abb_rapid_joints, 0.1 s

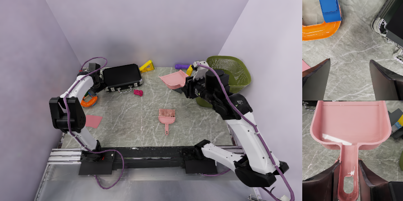R joints 28 59 81 -50 4 4, 256 -179 354, 81 36 -46, 39 -92 -3, 26. L joints 0 102 81 -46 -20 -42, 397 340 121, 38 33 -86, 71 -70 4, 66. Camera -122 7 858, 52 -3 -86, -2 -100 2
T_ROB_R: MoveAbsJ [27.6,58.8,80.5,-50.0,3.6,3.9], vmax, fine, tool0;
T_ROB_R: g_MoveTo 26.3;
T_ROB_L: MoveAbsJ [0.1,101.8,81.2,-46.1,-19.5,-41.9], vmax, fine, tool0;
T_ROB_L: g_MoveTo 65.6;

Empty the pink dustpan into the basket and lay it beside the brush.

T_ROB_R: MoveAbsJ [39.9,57.2,77.9,-56.6,21.7,17.3], vmax, fine, tool0;
T_ROB_R: g_MoveTo 0.0;
T_ROB_L: MoveAbsJ [5.0,108.2,89.9,-50.6,-17.2,-39.4], vmax, fine, tool0;
T_ROB_L: g_MoveTo 66.0;
